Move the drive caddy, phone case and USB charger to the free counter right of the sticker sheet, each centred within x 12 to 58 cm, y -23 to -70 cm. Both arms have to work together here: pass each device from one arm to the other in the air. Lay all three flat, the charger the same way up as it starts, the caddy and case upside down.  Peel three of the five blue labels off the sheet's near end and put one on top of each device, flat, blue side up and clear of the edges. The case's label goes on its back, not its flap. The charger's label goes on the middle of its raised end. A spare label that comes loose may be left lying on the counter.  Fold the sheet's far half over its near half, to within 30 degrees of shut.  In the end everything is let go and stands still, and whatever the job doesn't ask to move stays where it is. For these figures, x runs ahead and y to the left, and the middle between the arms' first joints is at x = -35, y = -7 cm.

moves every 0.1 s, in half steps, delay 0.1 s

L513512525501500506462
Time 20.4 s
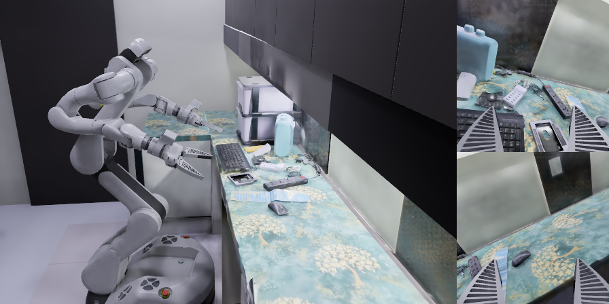C521 R478663627592537489476533409118e328620679 L492666759591539486498469405119e331619767

L528524549503498512462
L540520552501498512480e554578548
L529506527e534540555
L527510525503500506500
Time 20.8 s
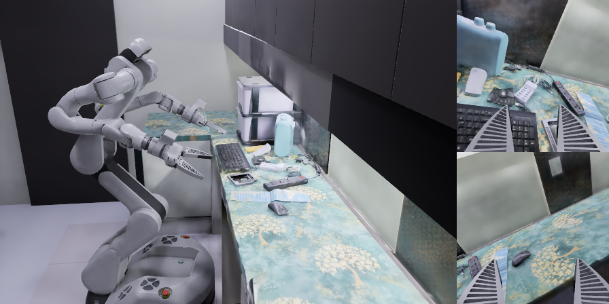C521 R478663627592537489476533409118e328620679 L497670768588546487502470405079e338629772

L529524547503498510500
L538524552503500512500e571566545
L527510529503500506500e547536541
L529510529503500506500
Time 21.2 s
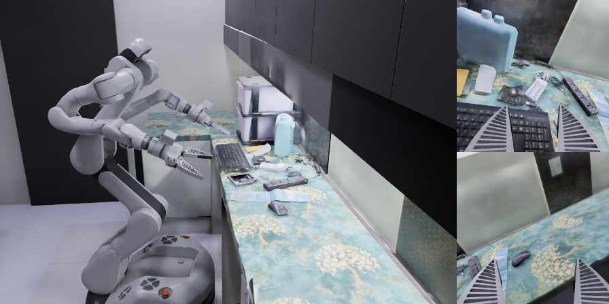C521 R478663627592537489476533409118e328620679 L502675778584553490506472404079e350639781

L531522547501498510500
L538524556503498512500e579538558
L528510533503500506500e544508556
L526512537503500508500
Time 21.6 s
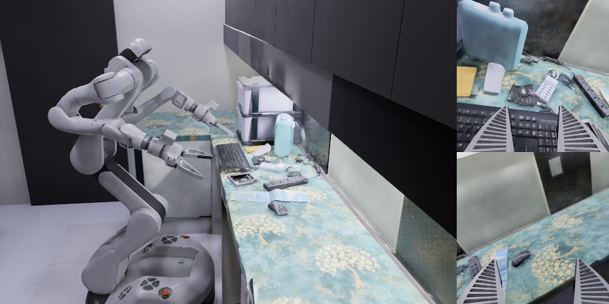C521 R478663627592537489476533409118e328620679 L507679786581558491509474404079e360644788

L530522551504498514500
L539524558504498516500e585512561
L543520558504498516500e586500569
L538522568508498517500
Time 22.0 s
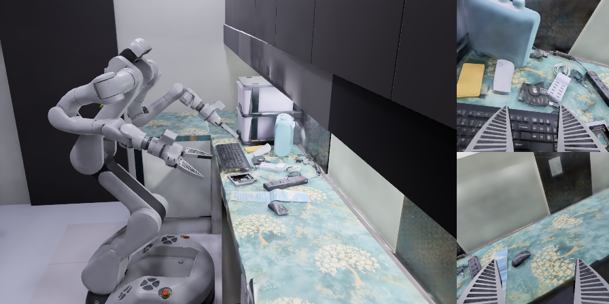C521 R478663627592537489476533409118e328620679 L512685796574567493513476404079e374645798

L539520564506498517500
L539520562506496519500e577456580
L537522564506496521500e577442580
L538520568508496521500
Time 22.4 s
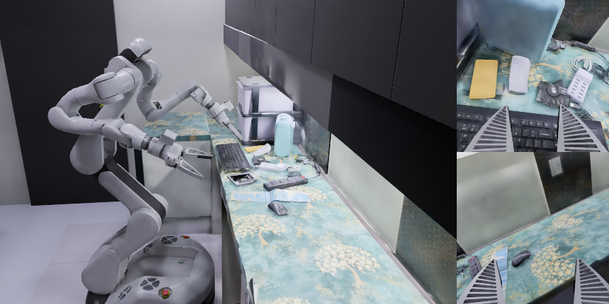C521 R478663627592537489476533409118e328620679 L519692807563578497518481404079e390639812

L538518570508496521500
L540516568506496521500e583410563
L537514566506496521500e581396562
L539512576508494521500
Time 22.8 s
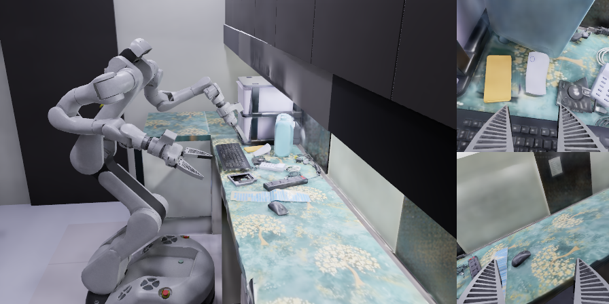C521 R478663627592537489476533409118e328620679 L525698819548588501523488403079e407625823

L540510572508494521500
L543502566506494519500e598404515
L533488547505496510500e564416511
L534476553506494503500
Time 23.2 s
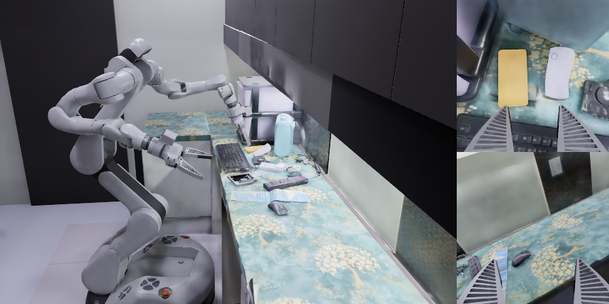C521 R478663627592537489476533409118e328620679 L530703830534594506527496404079e425609827

L524498536503496510500
L528494533503498508500e557460490
L531486527500498504500e547460493
L528482531502496502500
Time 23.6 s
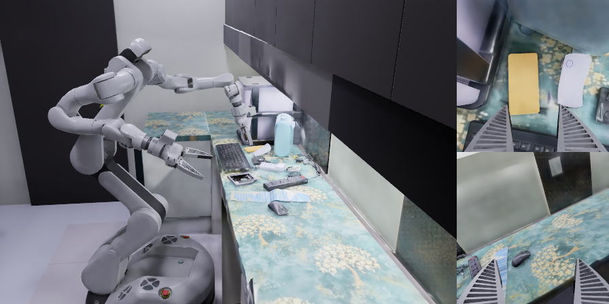C521 R478663627592537489476533409118e328620679 L532706835527596507528499404079e434603826

L522486522502498502500
L515496508
L513498505500500502500e522478496
L509502507e524474495
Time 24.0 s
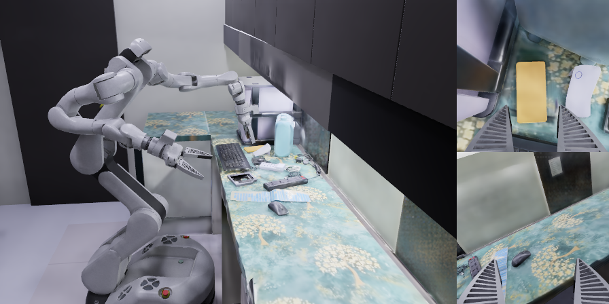C521 R478663627592537489476533409118e328620679 L533707837523597509528502404079e439600824

L520484516500496498500
L514490517500496502500
L509496507
L510494497
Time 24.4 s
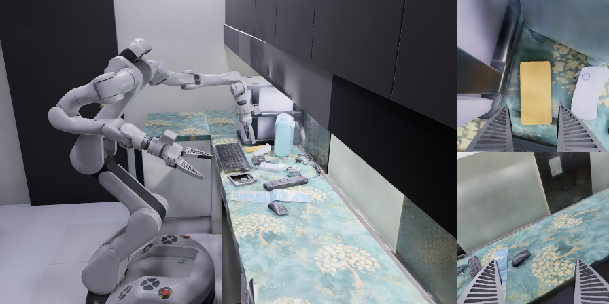C521 R478663627592537489476533409118e328620679 L535705840523597509530502405079e443597823

L504498498e500488502
Le500488502
L508490503
hold
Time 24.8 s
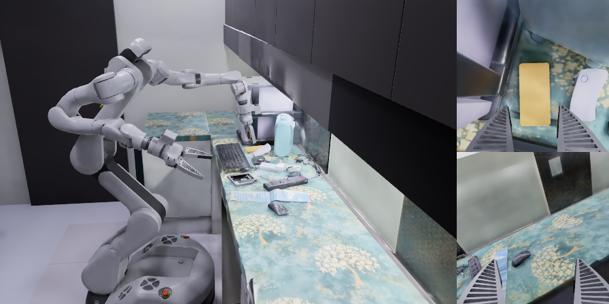C521 R478663627592537489476533409118e328620679 L536704840523597509530502405079e444596823

L498504498
L498504498
hold
hold
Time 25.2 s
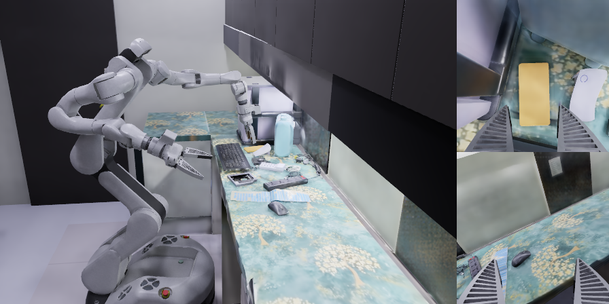C521 R478663627592537489476533409118e328620679 L536705840523597509530502405079e444596823

hold
L502522500
L502540500500498500500
L500538502
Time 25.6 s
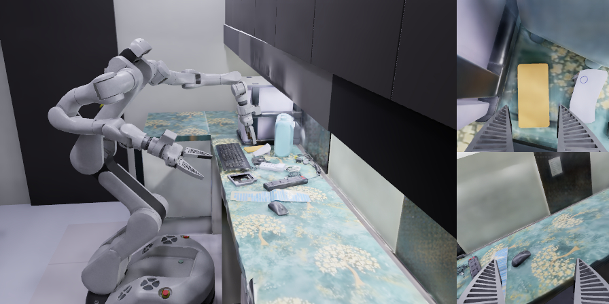C521 R478663627592537489476533409118e328620679 L537709840523597509530501405079e445597822

L498536500502496502500
L498532500
L496530500e508500497
L496526502e506494497
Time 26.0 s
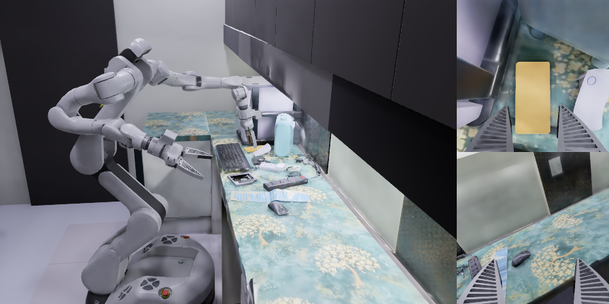C521 R478663627592537489476533409118e328620679 L536716839522597510531503405079e446599821

L507504505
L505504506
L500510504
L500512504
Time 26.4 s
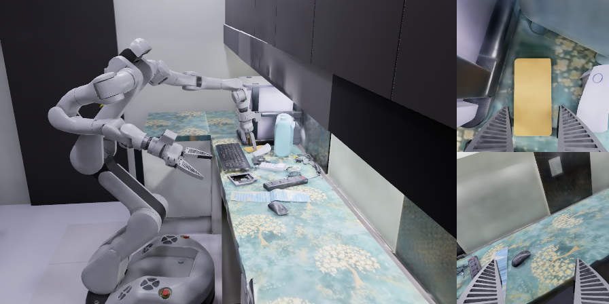C521 R478663627592537489476533409118e328620679 L537716840522597510532502405079e447599821

L500512502
L500512502
L500510502
L500506502
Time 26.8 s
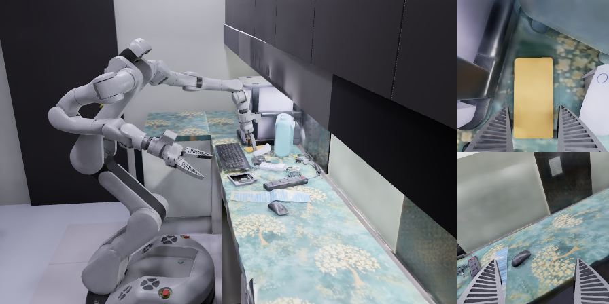C521 R478663627592537489476533409118e328620679 L537718840522597510532502405079e447599820

hold
L500502502500498500471
L500504502500498500471
L500502500500500500487
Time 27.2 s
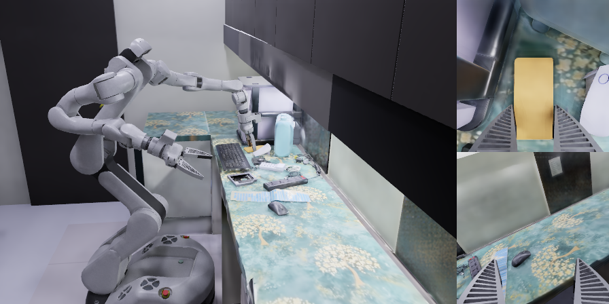C521 R478663627592537489476533409118e328620679 L537718840523597510532502405062e447599820

L500502498500500500488
L500502500500500500489
L498502500500500500489
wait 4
R509502511507486507472 L492474501
R517504524513474513472 L486446500
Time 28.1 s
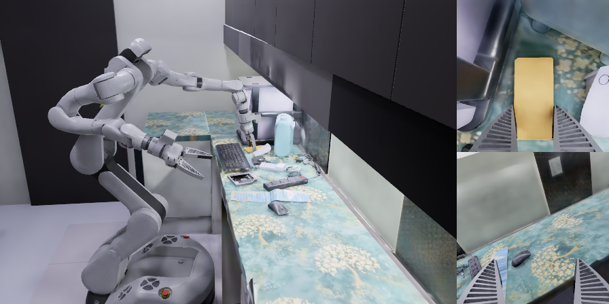C521 R478664627591542496480535408094e333629672 L537715839523597509533501405062e446598821

R528494535517470512489e579638395 L479436492498500502490
R532490533515472510500e601634374 L476440479496502502490
R525494523509478507500 L480460482
R524494519509478507500 L481466474494502501490
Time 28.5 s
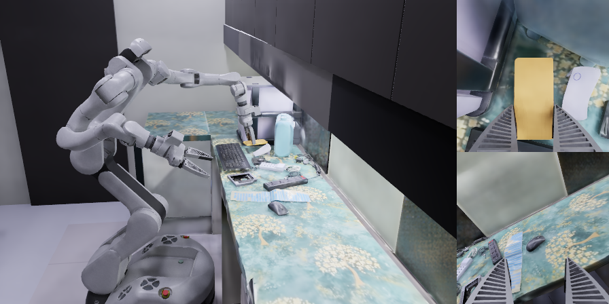C521 R481664632587548514492542410089e345647656 L535705835523597507532499405062e442594824

R520498520511476511500e586554370 L483460456488500501490
R524494516509480507500e543518375 L486466467490500501490
R517502508507480509500e523496375 L490474461488502501490
R517502508509480509500 L490474445484504502490
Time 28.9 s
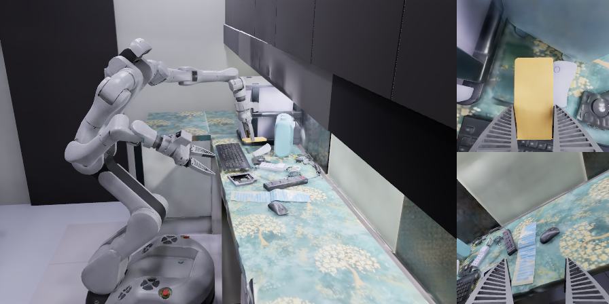C521 R484664637579552533503551414089e359654633 L532698824523597496532489406062e439591825

R519500506509480509500 L493472440484504502490e498478502
R515502512509480511500e518464391 L497474438482502500490e500480502
R516502514507480511500e510452392 L509468437479500496490
R511508513507480511500 L505478433480502498490
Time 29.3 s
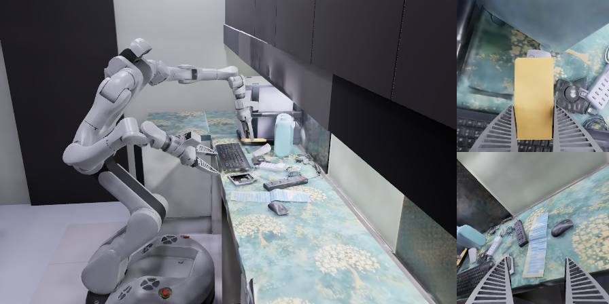C521 R487664640571554546510557418089e364650616 L532694812522596484530477407062e439589825

R507506509505486508500 L501488456486502500490
R509500511507486505500e512460440 L499488452486502500490
R510500519511482509500e518448428 L499486436480502500490
R513510509507482511500 L500486428478504500490
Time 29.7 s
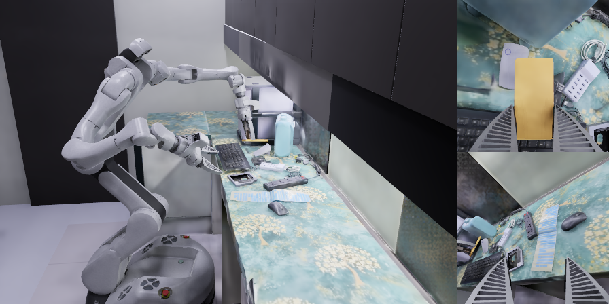C521 R489665643560554559516564425089e369642601 L532691799522593470529465411062e440590825

R509502507505488508500 L499492452486502502490
R511498507507486505500e527454451 L498488448484502502490e506494497
R510500517511480509500e536442442 L499484438480502500490e506494497
R515508508507482511500 L511470432477502496490
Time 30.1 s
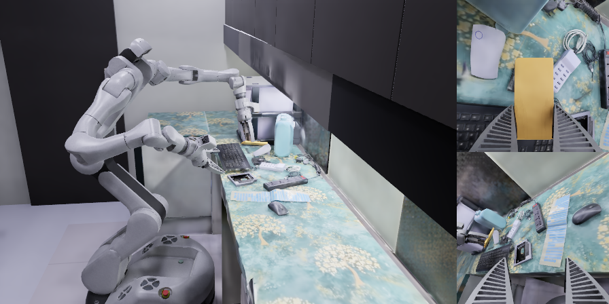C521 R490665647549553570521570432089e376633591 L532688786521588458528453416062e441591824

R514502500503490506500 L503484457486502500490
R518496500502488504500e534446462 L499488450486502500490
R513502513509482507500e547432455 L497484434480502500490
R521502506507482509500 L494484426478502500490
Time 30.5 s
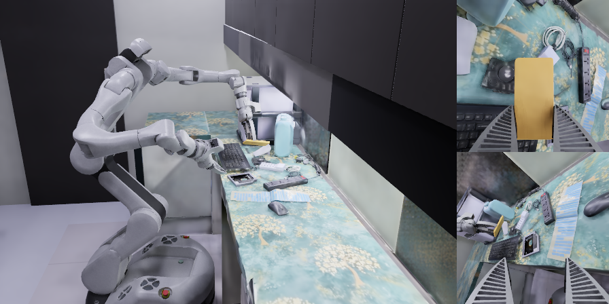C521 R491666649539551577523575438089e383625585 L532685777521583449527445421062e442591824

R520496498502490504500 L495492452486502502490
R530486495502494502500 L493492451486502502490
R521498512509490507500 L491486437480502500490
R533482508511490505500e575508504 L488484427476502501490
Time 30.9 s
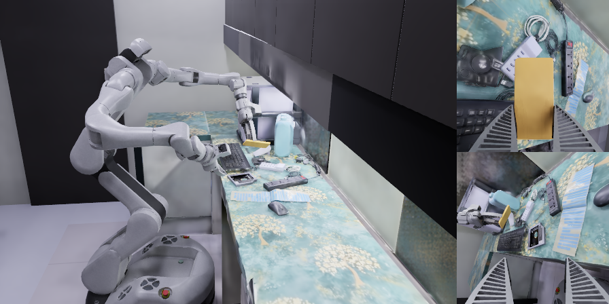C521 R492669652527549583521581445089e393619581 L531683765520577439526436428062e442593824

R538474498506494497500e555518508 L489492453486502502490
R531476511510496501500 L489492451486502500490
R524492517513496509500 L487486435480502500490
R528490521515496510500 L478490428478502502490
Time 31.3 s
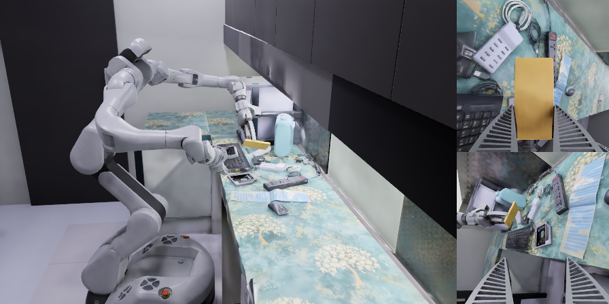C521 R497668654521543588519586453089e405622583 L529680752519567428525426438062e441596824

R524484516511498505500 L485492453484502502490
R524486516511500507500e530496503 L483492454486502502490
R521498522513502513500e531496505 L479486440480502500490
R538484518515506508500 L476484428478502500490
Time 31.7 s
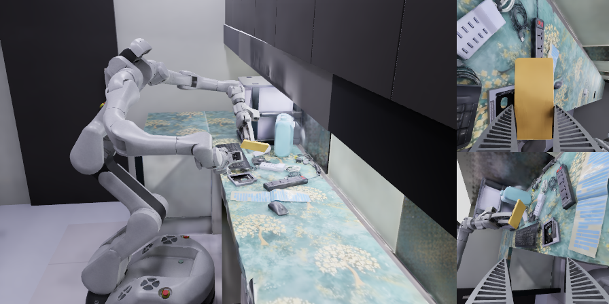C521 R499668658518538591513591460089e412625586 L527677742519558421524419446062e441599824

R526488513511504505500 L481498454486502502490
R516496518513504509500 L481496454486502502490
R521498526516506514500e519504508 L479488440482504500490
R523500530518508516500e521502508 L474488430478504500490
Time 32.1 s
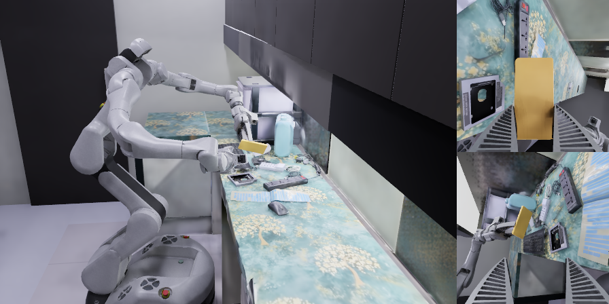C521 R502668663518530594503595469089e416627588 L523674731517549414524414456062e440603823

R529488511511508505500 L481492454486502502490
R524496516511506507500 L479496454486502502490
R525500523516508514500 L479486440480502500490
R523500530518508516500e519506512 L474488430478502500490
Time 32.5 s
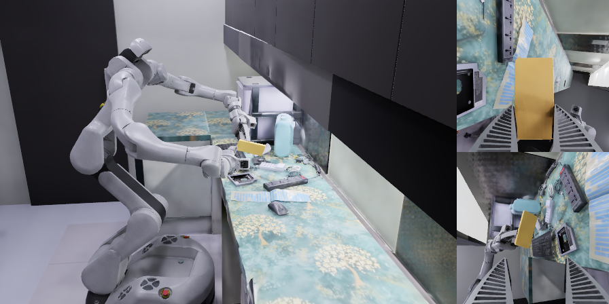C521 R507668668522522595493598480089e419628590 L519671718516536408523408468062e439608822

R514500521511504511500e512492499 L481494454486502502490
R529490511509508507500 L481494454486502502490
R534488516515510510500 L479488440480502500490
R525504523516508514500 L476486432478502500490
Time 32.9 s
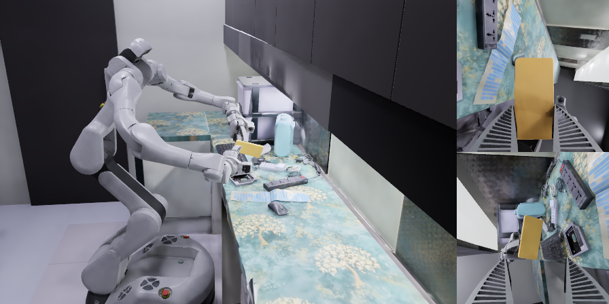C521 R512668671525515596484598489089e422630592 L515669707515524404523405480062e438615820

R516502520511504511500 L481490452486502502490
R512498517509504507500e510496503 L484492462488502501490
R512496517511504507500e508494499 L486492463488502501490
R521492508509506505500 L486494465490502501490
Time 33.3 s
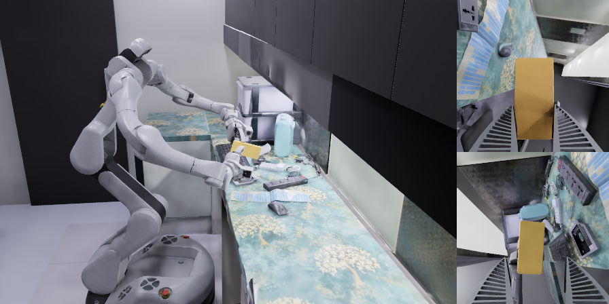C521 R513668675527509596477597497089e424632595 L513667699514516402523404488062e438620817

R521492506506504503500 L489496471492502501490
R513500507504502504500 L491496477492500501490
R507498509504502504500 L492498483494500501490
R503498508504502504500e501490494 L493500487496500498490
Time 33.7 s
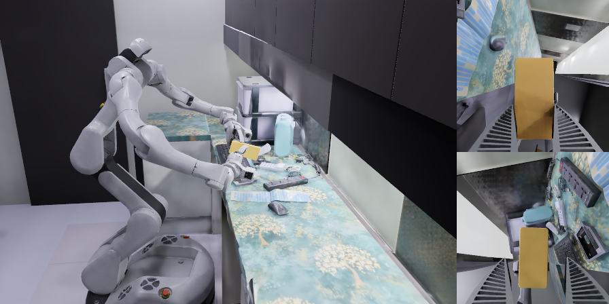C521 R515669677528507596473596501089e425631595 L511666695513511402524403492062e438623816

R503500506e503488492 L495496487496502498490
R514488500502502500500 L495496489e508498497
R512490503 L495496489496502500490e506496499
R506500503502502502500 L501494492
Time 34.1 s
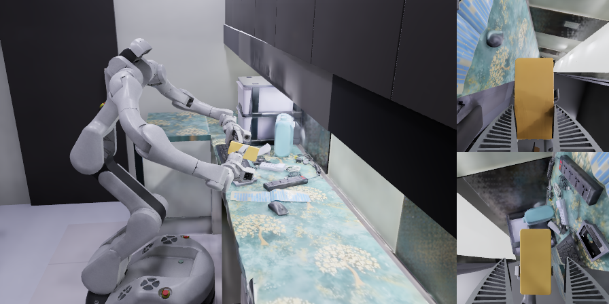C521 R516668677529506595473596502089e426631595 L510665692512509401524403494062e439624815

R504498504 L499498494
hold
Re502492496
Re502492496
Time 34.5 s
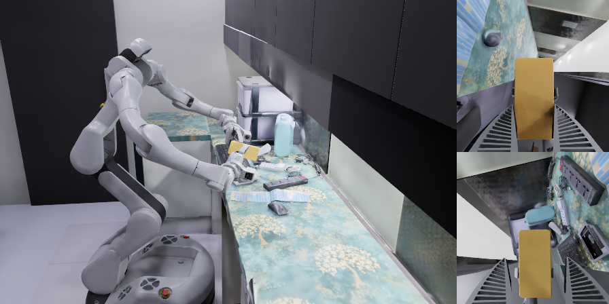C521 R516669678529506595471596503089e426631595 L510665692513508401523403495062e439624815

R508490497
R504496500
hold
hold
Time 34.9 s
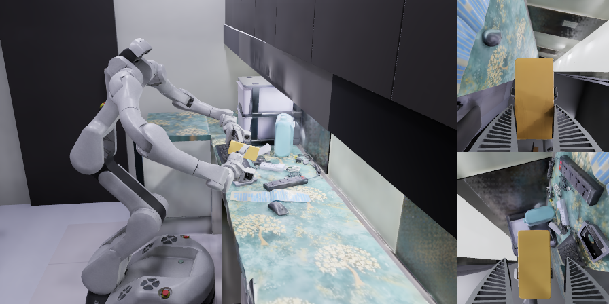C521 R517668678530506595472596503089e426630595 L510665692512508401523403495062e439624815

hold
hold
hold
R506500519502500502500
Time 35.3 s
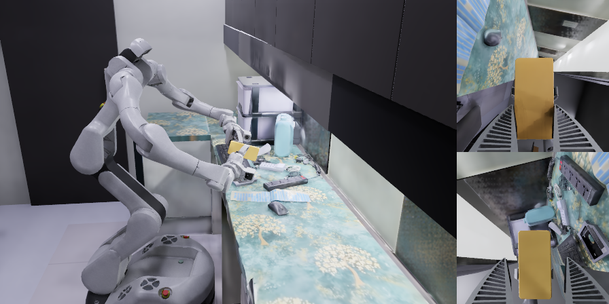C521 R517668678530505595472596503089e426630595 L510665692512508401523403495062e439624815

R512502537
R510504535
R507502529
R507502527
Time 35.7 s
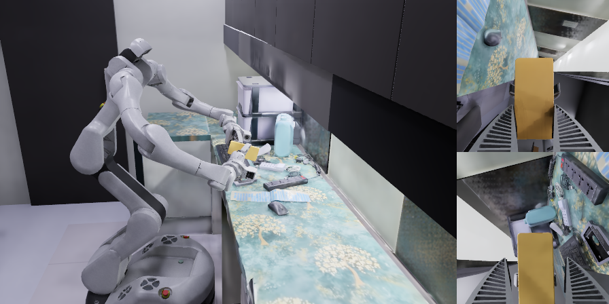C521 R519668683530505595471596504089e427631597 L510665692512508401523403495062e439624815

R505502528
R502500522e500496498
R502502518e500494496
R505496513
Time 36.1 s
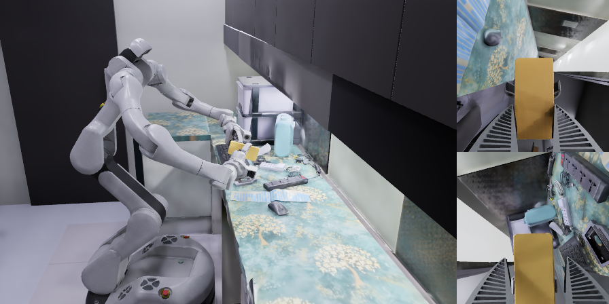C521 R520669688530505595471596504089e428631597 L510665692512508401523403495062e439624815

R505496513
R502500514
R502500514
R501502512
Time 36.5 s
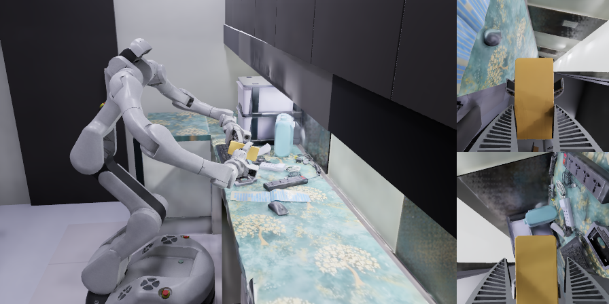C521 R521668690530505595471596504089e429631598 L510665692512508401523403495062e439624815

R499502508
R498502504
R498502502500502500462
R498502502500502500462
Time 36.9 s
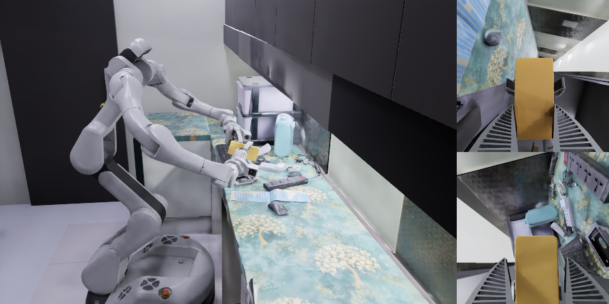C521 R522668691530505595472596504071e429631598 L510665692512508401523403495062e439624815

R496504500500500500481
R496500500500500500486
R498500500500500500486
R498500500500500500486
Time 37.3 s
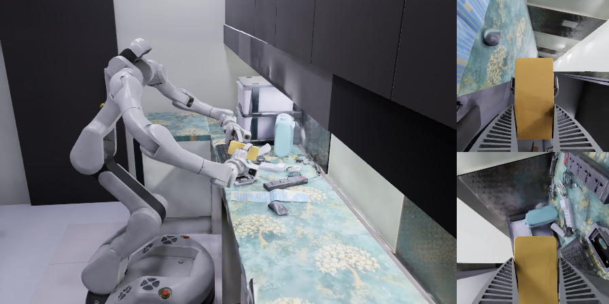C521 R522668691531505595472596504066e429631597 L510665692512508401523403495062e439624815

hold
hold
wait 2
L502500502498498500520
L502500502498498500520
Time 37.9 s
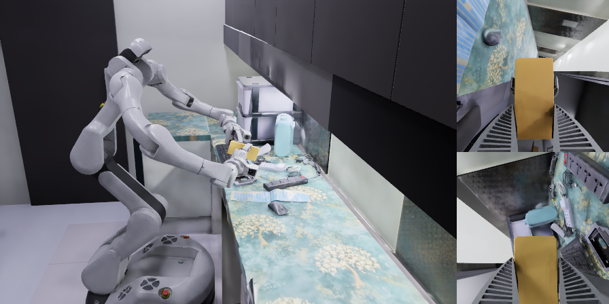C521 R521669691531505595472596504066e428631597 L510665692512508401523403495066e439624815

L502498500498500500514
L502496500
L500494498
L500496498
